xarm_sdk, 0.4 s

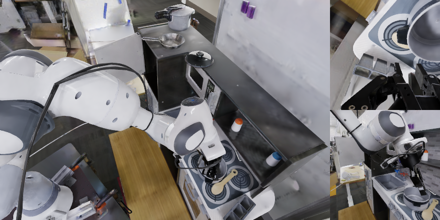R 527 -417 119, 3 -46 -89, 96 26 -10, 28. Camera 189 -473 816, 46 47 -75, 71 -70 0
arm.set_servo_cartesian([526.8, -417.0, 118.9, -173.8, 26.6, 107.8])
arm.set_gripper_position(270)

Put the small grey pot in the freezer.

arm.set_servo_cartesian([563.5, -317.4, 133.6, -179.0, 20.9, 141.1])
arm.set_gripper_position(402)
